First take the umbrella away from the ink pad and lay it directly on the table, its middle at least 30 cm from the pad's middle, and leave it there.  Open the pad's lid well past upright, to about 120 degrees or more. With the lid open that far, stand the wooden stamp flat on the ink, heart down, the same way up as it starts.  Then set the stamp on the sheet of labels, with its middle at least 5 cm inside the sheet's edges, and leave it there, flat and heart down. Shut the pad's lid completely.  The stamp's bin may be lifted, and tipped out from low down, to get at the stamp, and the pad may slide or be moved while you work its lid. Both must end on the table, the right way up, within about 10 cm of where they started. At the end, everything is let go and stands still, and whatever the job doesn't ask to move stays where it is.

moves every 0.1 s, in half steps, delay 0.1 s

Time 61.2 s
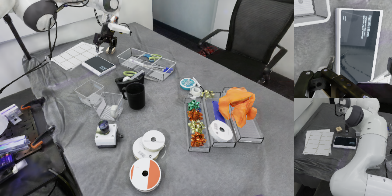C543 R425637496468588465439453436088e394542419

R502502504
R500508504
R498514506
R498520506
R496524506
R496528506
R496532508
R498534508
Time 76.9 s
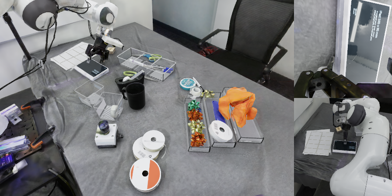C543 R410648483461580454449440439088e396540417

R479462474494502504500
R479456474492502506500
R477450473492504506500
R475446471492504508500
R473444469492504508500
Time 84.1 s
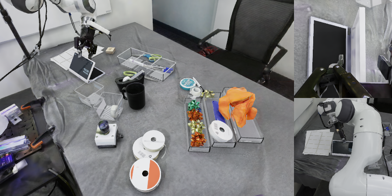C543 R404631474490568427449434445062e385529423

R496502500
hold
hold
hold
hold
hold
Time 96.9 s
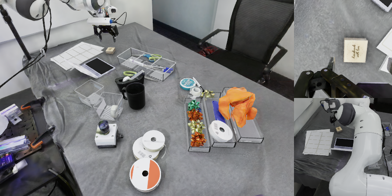C543 R427636532499600501402499519088e387535424

R502504500
R502504500
R502504498
hold
hold
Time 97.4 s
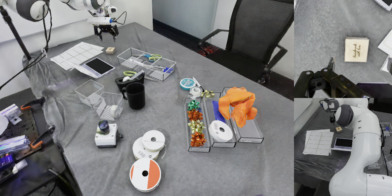C543 R427636532500600500402500519088e386537425

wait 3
R500528500
R502558502
R502586504502502502500
R504576508
R504570514
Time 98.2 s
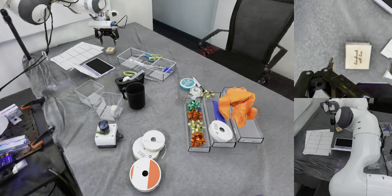C543 R427643531499600498402500520088e386540425

R506560518
R506538518
R506524518
R506510518
R506504516
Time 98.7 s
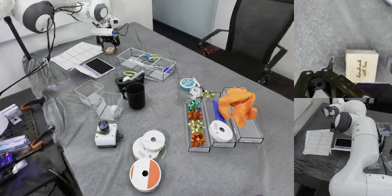C543 R427652531498600498402499520088e385548427

R506502514
R504502512
R504504510502500498460
R502504506502500498460
R502504504502500498460
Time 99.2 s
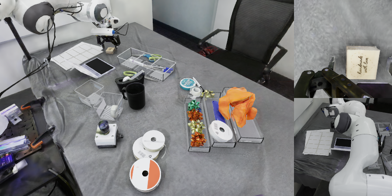C543 R428652533499600500402499520081e385549427

R500502502500500500460
R500500498500500500460
R500498498500500500460
R500498496498500500460
R500498496498500500460
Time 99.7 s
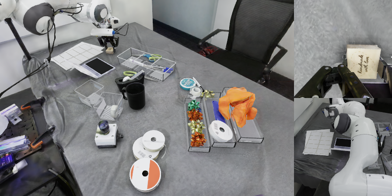C543 R428653533500600501402500520050e384549427

R500498498498500500460
R498498498
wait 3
R500454494498498500490
R500408492500496500490
R493398468500480500490
R481400440498466502490
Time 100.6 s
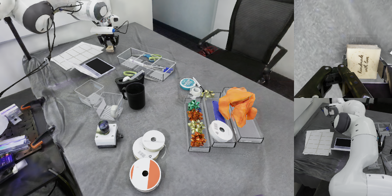C543 R429648534501600501402501519050e385546427

R470432409496454504490
R466462393496448502490
R464484389498446500490
R463492387500444498490
R458492391500442498490
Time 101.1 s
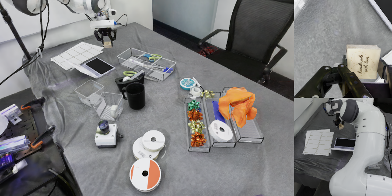C543 R427639524499600500400499493050e390529419

R458486393500440498490
R458482395502440496490
R460480397504440496490
R460480397504440496490
R460480399504440496490
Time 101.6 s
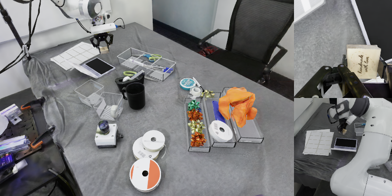C543 R423640508497600499408497460050e394517409

R460484401504442496490
R460490403504442494490
R464510423504454494490
R469522445504466494490
R473528465504478496490
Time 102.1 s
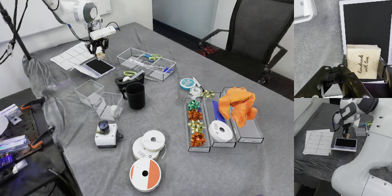C543 R420641494498600498425497434050e396509401

R478528480506484496490
R482524490506488496490
R486518496506490496490
R486516500506492496490
R488516504506492496490
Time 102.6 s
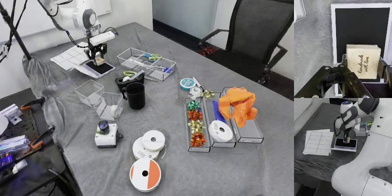C543 R418647489498600497428497430050e397510400

R486516506506492496490
R486518506506492498490
R486518508506494498490
R488514510506494496490
R490508512506494496490
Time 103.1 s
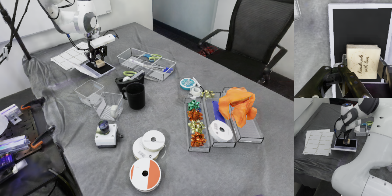C543 R418650488498600497429496430050e398511400

R490502514506494496490
R490500514506494496490
R490500514506494496490
R492500512506494496490
R490502510506496496490
R492500504
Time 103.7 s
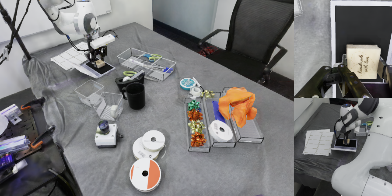C543 R417651490499600499431498428050e398512401

R494500498
R494500494
R494500494
R494500494500502500519
R494500494500502502519
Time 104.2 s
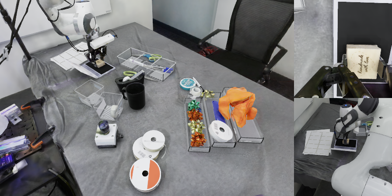C543 R417651491500600500432500427050e398512401

R494500494500502502519
R496500494500502500512
R500498494
R502496496
R504494496
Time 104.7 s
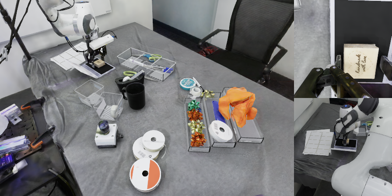C543 R416651490499600500431500428069e398512401

R504494498
R504494498
R504494498
R504494498
R502496496
R500498496
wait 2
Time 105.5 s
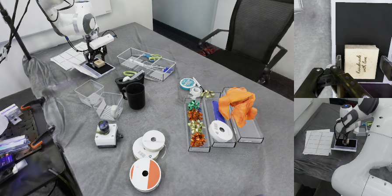C543 R417651490500600501431500428069e398511401

hold
hold
hold
hold
R500500500500500500460
R500500502500500500460
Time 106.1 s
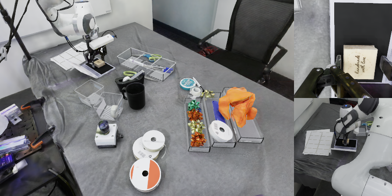C543 R417651490500600500431500428068e398511401

R500500502500500502460
R500500502500500502460
R500500500500500502460
R498500502500500502460
R498500502500500502460
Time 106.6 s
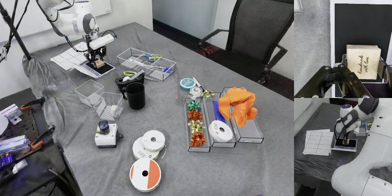C543 R417651490500600500431500428050e398511400

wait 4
R496454504
R492406506
R473402523
R455416535
R437442545
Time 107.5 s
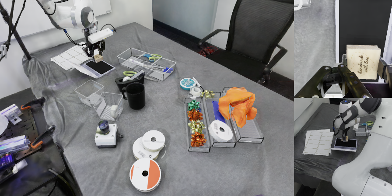C543 R415641494499600502430501428050e397508399

R445472531
R443490537
R445498547
R441500561
R451500555
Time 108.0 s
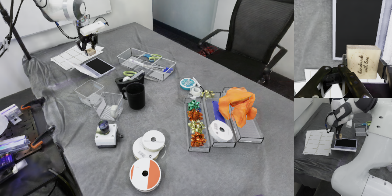C543 R404636501499600502432500426050e392505402

R449506563
R446510567498502500490
R442512573
R453514563
R451516565
